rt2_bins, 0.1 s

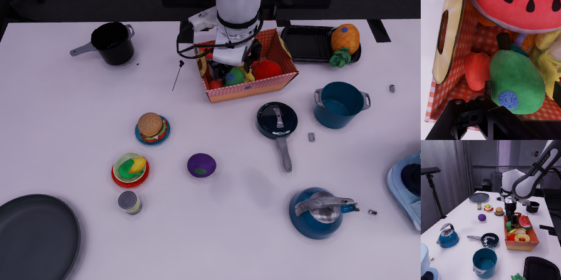R 548 -66 83, -12 5 -99, -46 88 10, 73. Camera 1074 -137 721, -45 0 -89, 1 100 0

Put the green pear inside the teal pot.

0 128 128 128 128 128 128 44
